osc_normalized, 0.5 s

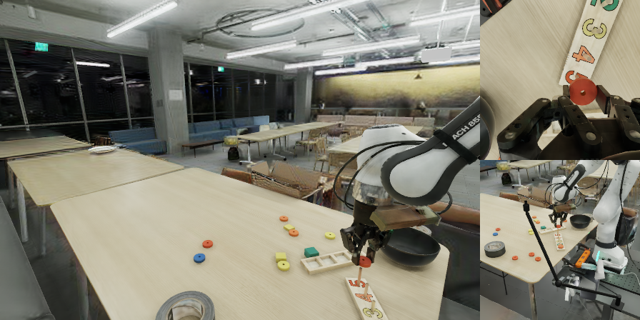R 358 -24 94, 0 0 -100, 55 83 0, 37. Camera 217 571 498, 68 -69 -25, -72 -70 -1

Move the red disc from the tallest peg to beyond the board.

[0.117, 0.177, -0.015, 0.000, 0.000, 0.000, 0.41]
